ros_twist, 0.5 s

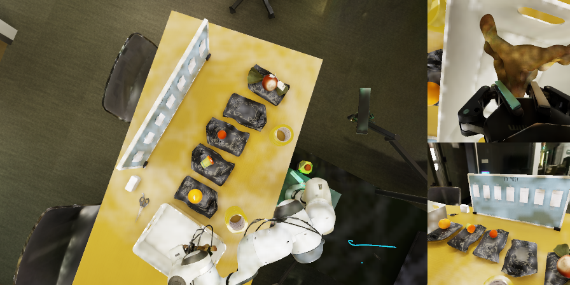R 431 484 135, -2 -2 -100, -15 99 -2, 50. Camera 529 31 1432, 3 -6 -100, -89 -46 0

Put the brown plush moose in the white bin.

twist: {linear: {x: 0.000, y: 0.000, z: -0.131}, angular: {x: 0.01, y: 0.01, z: -0.01}}
gripper: {position: 0.009}
